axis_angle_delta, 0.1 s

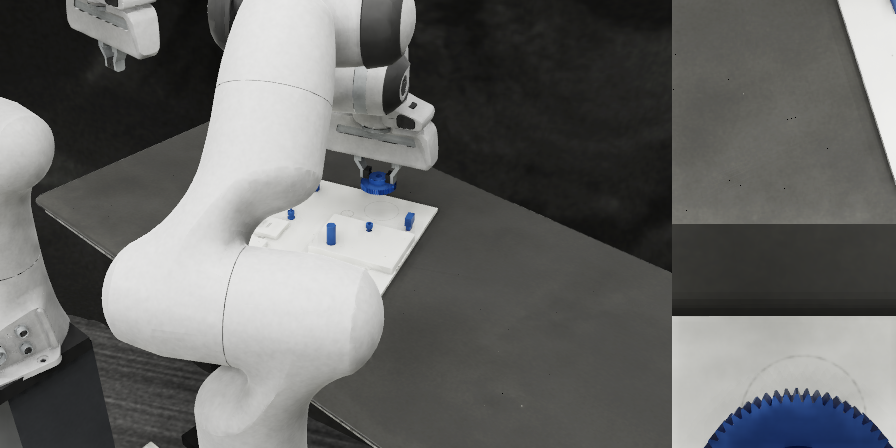R 602 73 86, -1 -2 -100, 28 -96 2, 33. L 325 400 290, -5 1 -100, -2 -100 -1, 0. Camera -382 -705 840, 62 55 -57, 66 -75 0

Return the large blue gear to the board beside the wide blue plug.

right position: 0.7 -0.2 -2.4; rotation: 0.87 -0.49 0.08 1.2; gripper: 0.0
left position: 0.0 0.0 0.0
